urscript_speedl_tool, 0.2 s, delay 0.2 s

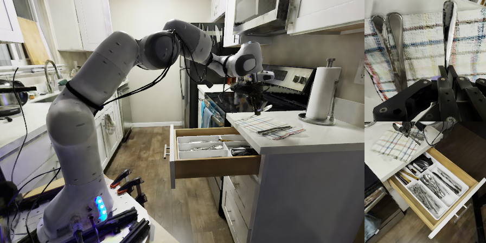R 388 280 881, 24 97 7, -34 2 94, 7. Camera 361, -1 34 94, 100 1 0

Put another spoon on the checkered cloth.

speedl(in_tool([-0.006, -0.012, 0.075, -0.03, -0.02, -0.02]), a=5)
rq_move(255)
